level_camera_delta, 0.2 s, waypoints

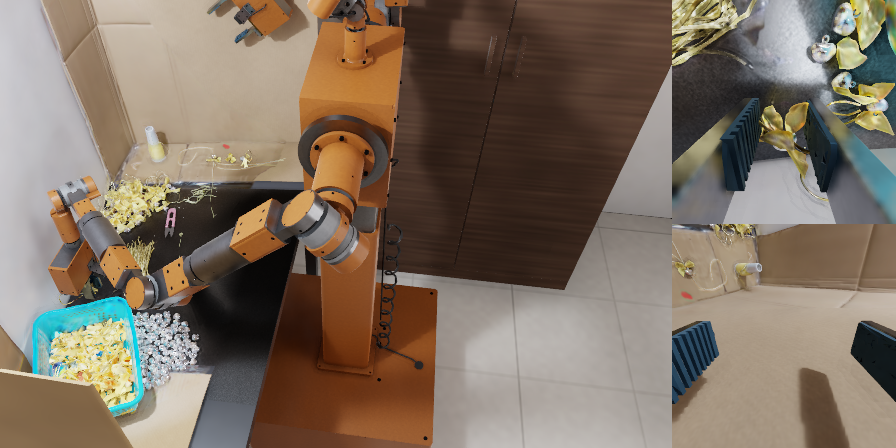R -282 770 1411, -77 63 13, -62 -78 7, 88. L -590 1161 857, -2 100 -5, -14 -5 -99, 28. Camera 1196, 0 74 68, 100 0 0

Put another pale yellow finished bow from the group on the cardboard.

R500500500 L533446530509481491494
